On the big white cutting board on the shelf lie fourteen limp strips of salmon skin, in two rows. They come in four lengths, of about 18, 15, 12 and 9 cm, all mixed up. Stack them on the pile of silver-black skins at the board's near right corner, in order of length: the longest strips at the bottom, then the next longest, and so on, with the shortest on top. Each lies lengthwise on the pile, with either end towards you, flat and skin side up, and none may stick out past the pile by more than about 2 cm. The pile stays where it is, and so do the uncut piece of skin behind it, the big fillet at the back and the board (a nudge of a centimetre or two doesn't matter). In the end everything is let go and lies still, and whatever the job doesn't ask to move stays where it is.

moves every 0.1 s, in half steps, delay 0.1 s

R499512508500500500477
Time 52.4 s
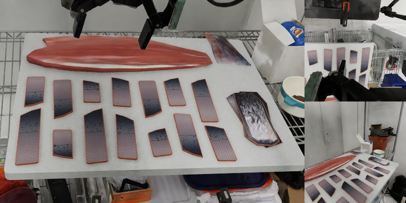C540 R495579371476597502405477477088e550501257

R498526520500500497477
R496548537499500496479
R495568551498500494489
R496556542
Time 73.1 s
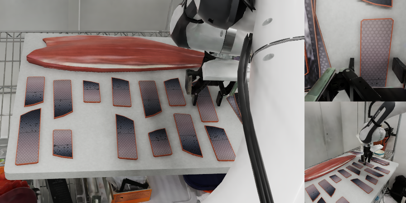C540 R558679464500600500401499489063e546549365

R497502497500500500460
R497500497500500500460
R497500497500500500460
R499500496500500500460
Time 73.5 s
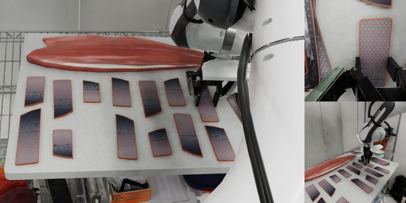C540 R558679464500600500401499489046e546549365

R499500496500500500460
R499484496500500500460
R499468496
R499438496
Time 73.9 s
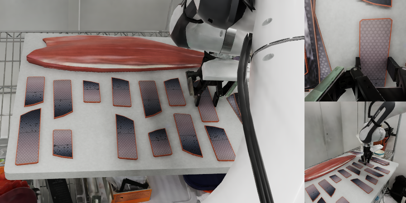C540 R558679464500600500401500489046e546548365

R498412494
R502388490
R506374482
R532390476
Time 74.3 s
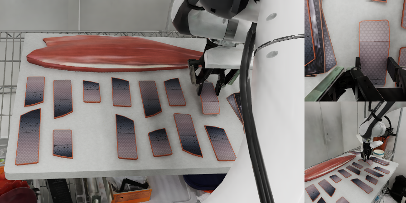C540 R558669466500600502401500489046e546543363

R557412469
R557446469
R570474469496500501490
R577490471
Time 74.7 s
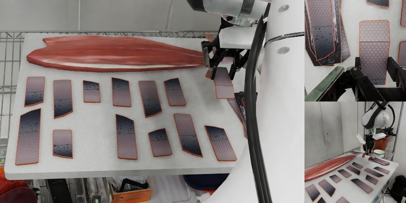C540 R565656464501600502400501491046e548536359

R567496474
R573496476495496504490
R579494480497496503490
R567494484498496504490
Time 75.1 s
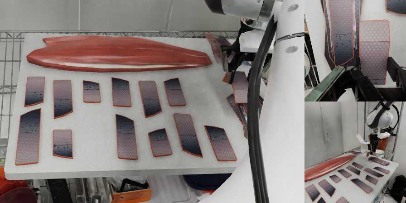C540 R578656461502600501400502492046e552535358

R570506484498496504490
R570520487498496504490
R551520492498496504490
R530532480498496504490
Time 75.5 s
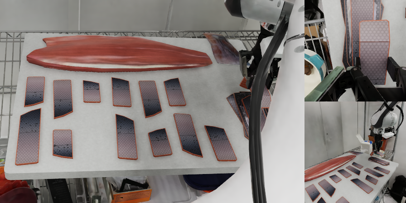C540 R588657458502600500400502492046e556535357

R514540470499494506490
R503552466501494504490
R501556466501496504490
R500550472503496503490
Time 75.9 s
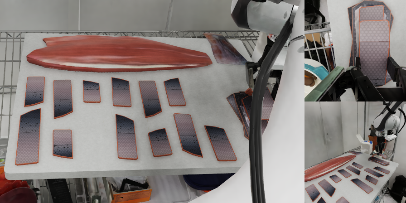C540 R591662454502600498400502491046e558536357

R499544483504496505490
R501536492504496505490
R500532497504498505490
R501528502504498505490
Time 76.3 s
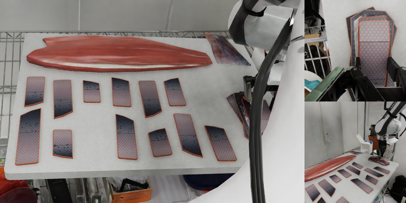C540 R591669450502600498400502491046e558537358

R500526503504498505490
R499524506502498506490
R499524506502498506490
R499522506504498505490
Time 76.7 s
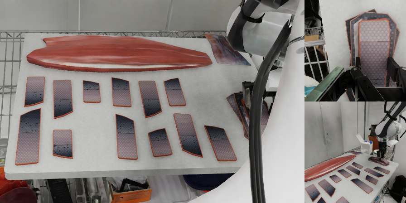C540 R592672449502600498400502491046e558538358

R499518508505498506490
R500512510505498506490
R499508508505498506490
R498506510504498507490
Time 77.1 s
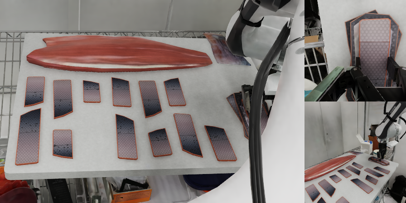C540 R592674448503600498400502491046e558539359

R498504510504498507490
R496504508504498507490
R498504510502498506490
R498504510
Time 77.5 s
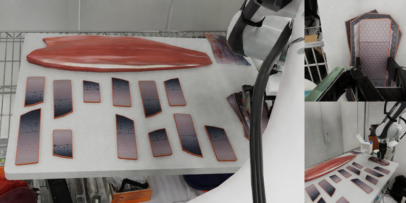C540 R592674448501600499400501490046e559539359

R499504508
R499502508
R499502506
R501500504
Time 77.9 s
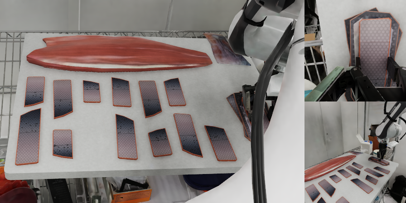C540 R592674449500600500401499490046e560540359

hold
hold
hold
hold
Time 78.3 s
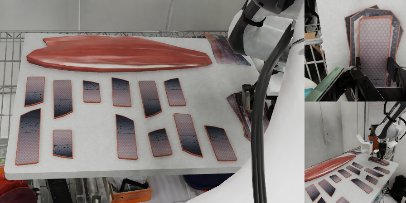C540 R592675450500600500401500490046e560541359

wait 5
R499500496500500500520
R500498497500500500520
R500488497500500500520
R499478498500500500513
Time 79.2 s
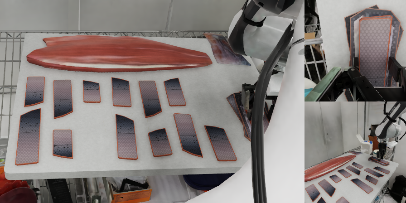C540 R592675450500600500401500490056e560540359

R483464495500500500505
R467450491
R438454484
R413464476
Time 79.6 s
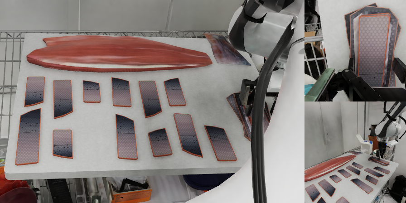C540 R591672451499600500401500489065e559539359

R407476468
R401484464
R401488464
R415488469503502497500
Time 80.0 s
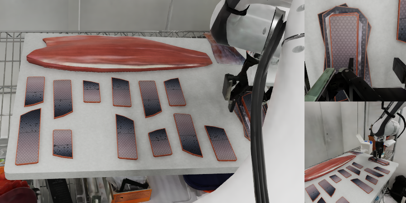C540 R578670449499600499401499488065e553535357

R412488468
R409488468
R416488470
R414488470503500497500
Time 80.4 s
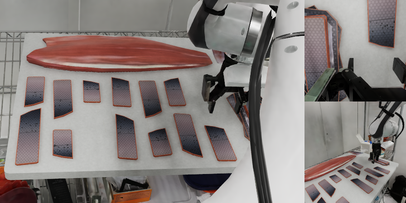C540 R565670447499600498401499488065e548532356

R411488470
R420488472
R416488470
R414488470
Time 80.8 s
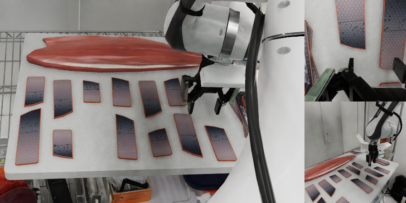C540 R552670445499600498401498487065e542530355

R420488472
R418488472
R415488471
R422488474
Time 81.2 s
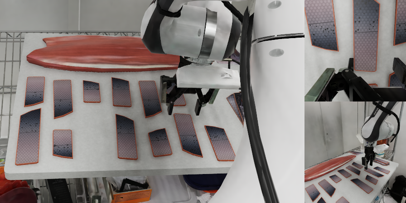C540 R537671442499600498401498487065e536529354

R418488472505500496500
R415488471
R423488472
R420488472
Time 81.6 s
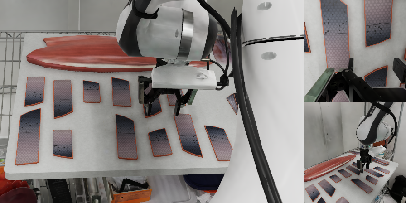C540 R524671440499600498401498487065e531528353

R419488473
R426488475505498496500
R423488475
R420488475
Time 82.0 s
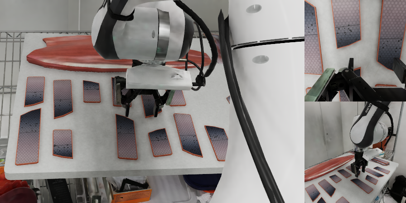C540 R513671438499600498401498486065e526528352

R427488477
R423490475
R419490476
R427490480
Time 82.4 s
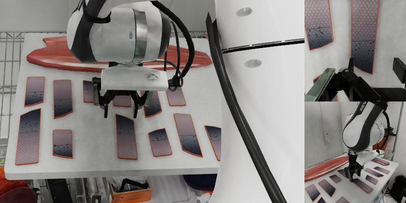C540 R500671435499600498401498486065e521528351

R421492482
R418492485
R424492489505498496500
R421496489
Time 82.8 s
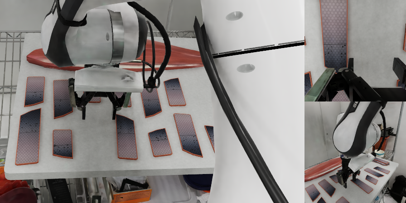C540 R488670432499600498401498486065e516528349

R417498490
R424502489
R419506489
R416506489
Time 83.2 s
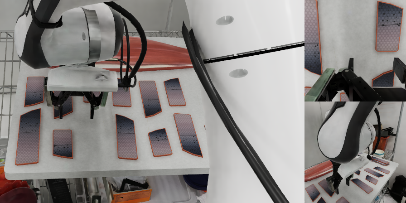C540 R475669430498600499401498485065e511528347

R424508492
R421508492502498496500
R422510494
R428510494
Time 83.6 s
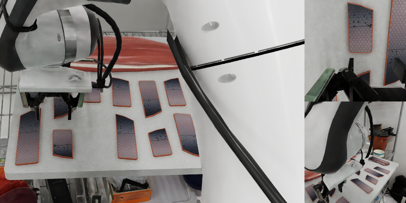C540 R463670427498600499401498484065e506531347

R448510496
R463520499
R477528503
R484534503
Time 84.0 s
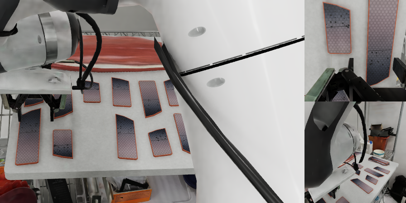C540 R454671426498600499401498483065e503533346

R487534503
R487530503
R485524504
R484520505
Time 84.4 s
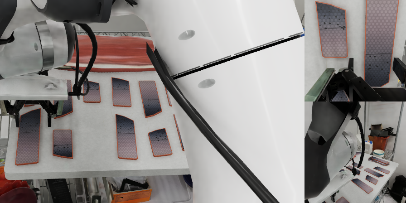C540 R453675426499600498401498484065e501536347

R483520504
R484520503
R488516504
R491512505
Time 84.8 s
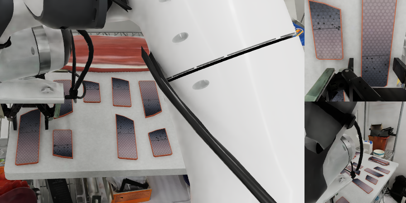C540 R451678425499600498401499484065e500539348

R494506505
R495504504
R495504504
R495504504
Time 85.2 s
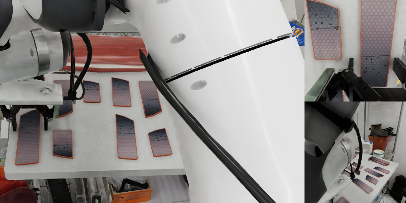C540 R451678426500600498401499484065e500539348

R495504504
R497502503
hold
hold
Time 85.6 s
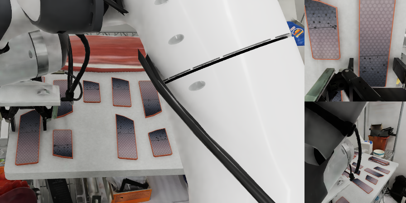C540 R450679426500600500401500484065e499540348

hold
hold
R501500502500500500460
R500502503500500500460
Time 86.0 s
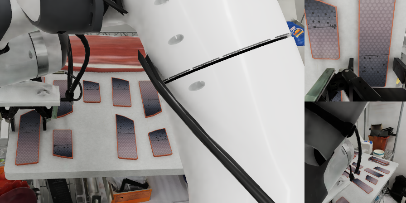C540 R450679426500600500401500484064e499540348

R498500501500500500460
R498500501500500500460
R500502500500500500460
R500502500500500500460
